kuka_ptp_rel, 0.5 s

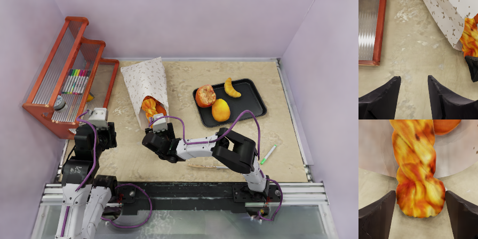R joints 70 119 71 2 45 34, 264 109 41, 83 21 -52, 26 -97 2, 68. L joints -5 26 40 -46 -3 -3, 198 295 201, 85 -2 -53, -2 -100 0, 41. Camera -155 24 977, 47 -1 -88, -1 -100 0

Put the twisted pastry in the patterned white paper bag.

R: PTP_REL {A1 4.41, A2 -1.29, A3 -6.82, A4 1.21, A5 1.10, A6 3.14}
R: GRIP(29.0)
L: GRIP(41.9)
